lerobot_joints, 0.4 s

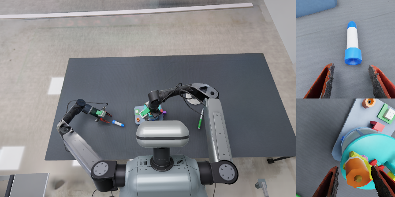R joints 42 173 -69 -2 -87 -16, 357 26 203, 1 6 -100, 87 50 4, 35. L joints -11 131 -123 -50 83 123, 373 347 37, -32 -77 -55, -92 39 -1, 42. Camera 23 44 1189, 40 1 -92, -3 -100 -2
{"right_j1.pos": 42.2, "right_j2.pos": 173.1, "right_j3.pos": -69.4, "right_j4.pos": -2.4, "right_j5.pos": -87.0, "right_j6.pos": -16.4, "right_grip.pos": 38, "left_j1.pos": -11.4, "left_j2.pos": 130.9, "left_j3.pos": -122.9, "left_j4.pos": -50.3, "left_j5.pos": 82.7, "left_j6.pos": 123.0, "left_grip.pos": 45}

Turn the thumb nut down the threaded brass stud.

{"right_j1.pos": 42.3, "right_j2.pos": 174.8, "right_j3.pos": -71.9, "right_j4.pos": -0.6, "right_j5.pos": -89.6, "right_j6.pos": -23.4, "right_grip.pos": 40, "left_j1.pos": -11.4, "left_j2.pos": 130.9, "left_j3.pos": -122.9, "left_j4.pos": -50.3, "left_j5.pos": 82.7, "left_j6.pos": 123.0, "left_grip.pos": 46}
